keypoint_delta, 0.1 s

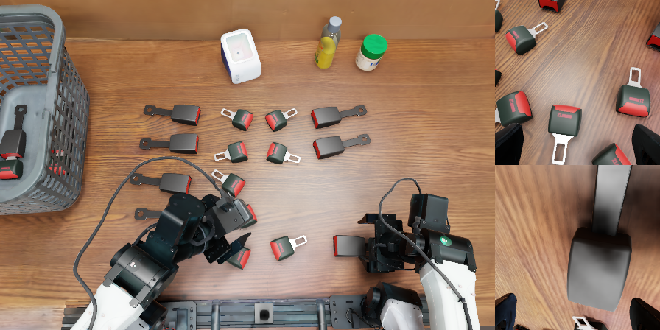R 275 818 126, -30 93 23, -3 23 -97, 73. L -14 723 150, 63 65 42, 53 3 -84, 72. Camera 888, 1 94 35, 100 -1 0

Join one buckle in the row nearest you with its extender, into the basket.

R500500500500499504500501495 L518532492497507487493511496
